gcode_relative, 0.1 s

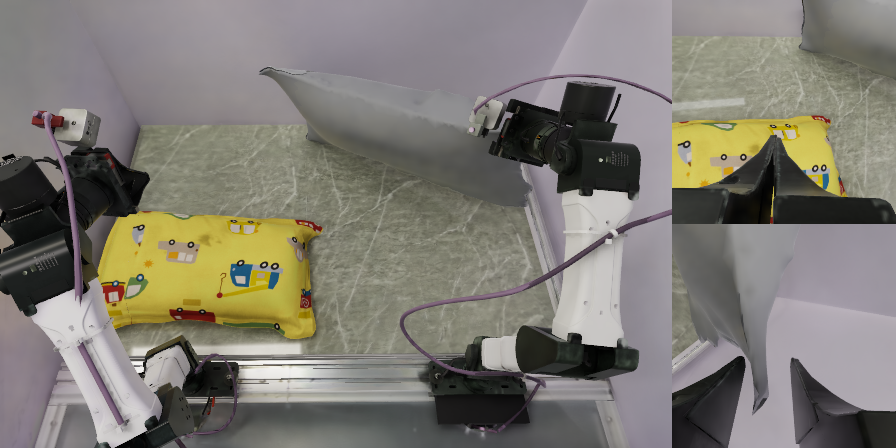R 343 -336 412, 81 15 -57, 59 -25 77, 38. L 233 308 428, 93 -23 -30, -18 -97 17, 0. Camera -175 6 965, 51 -1 -86, -1 -100 1

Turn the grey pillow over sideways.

T1 G91 G1 X-2.3 Y1.7 Z0.8 A0.6 B0.6 C-0.6 S0.0
